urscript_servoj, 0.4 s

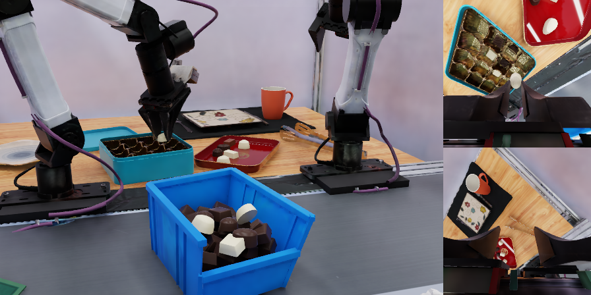R joints -17 65 73 -57 10 31, 266 -401 258, 56 -37 -74, -71 -67 -21, 84. L joints -65 74 50 -46 -9 -22, 116 82 98, 28 -26 -92, -66 -75 1, 26. Camera -860 203 354, 93 -24 -29, -25 -97 0
servoj([-0.2920, 1.1368, 1.2819, -0.9954, 0.1775, 0.5324]) # right
rq_move(0) # right
servoj([-1.1353, 1.2869, 0.8731, -0.7948, -0.1493, -0.3853]) # left
rq_move(178) # left

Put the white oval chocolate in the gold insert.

servoj([-1.1240, 1.3135, 0.8578, -0.7813, -0.1596, -0.3879]) # left
rq_move(211) # left
